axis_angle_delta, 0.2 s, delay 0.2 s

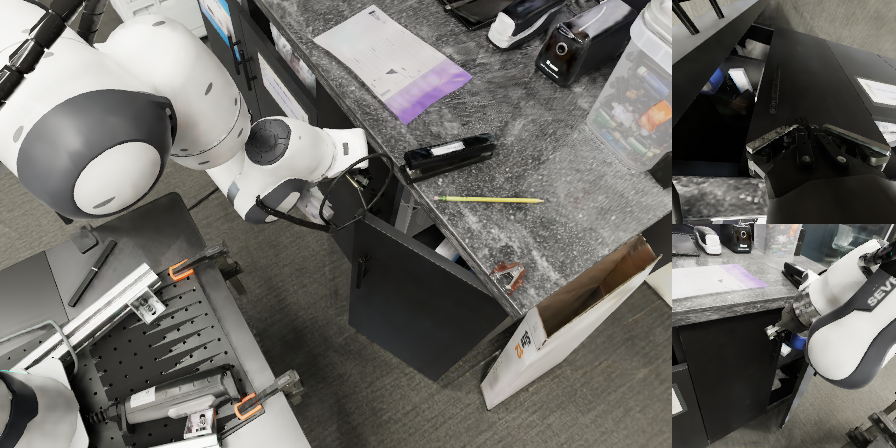R 673 186 -109, 57 15 -81, -26 97 0, 0. Camera 367 -263 706, 22 39 -89, 87 -49 0

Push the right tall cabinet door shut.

position: -6.2 -4.0 2.1; rotation: -0.14 0.82 -0.55 4.3
